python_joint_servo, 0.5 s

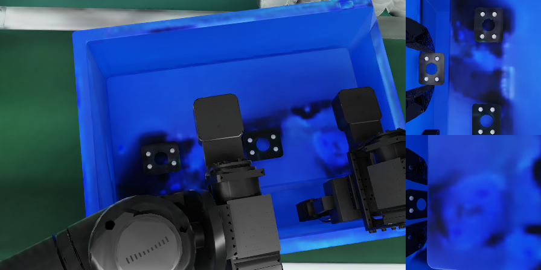R joints -70 -21 76 -41 -109 73 -34, 489 -209 25, -5 0 -100, 16 -99 -1, 59. L joints -73 12 -90 -70 152 18 77, 472 -28 97, 9 2 -100, 16 -99 -1, 53. Camera 438 5 712, 25 -1 -97, 1 -100 2
right.servo_j([-1.221, -0.367, 1.334, -0.708, -1.905, 1.283, -0.600])
right.gripper.move(0.059)
left.servo_j([-1.267, 0.205, -1.566, -1.219, 2.656, 0.312, 1.344])
left.gripper.move(0.053)

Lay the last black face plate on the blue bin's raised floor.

right.servo_j([-1.260, -0.338, 1.447, -0.657, -1.934, 1.265, -0.536])
right.gripper.move(0.058)
left.servo_j([-1.365, 0.131, -1.569, -1.007, 2.610, 0.432, 1.274])
left.gripper.move(0.039)
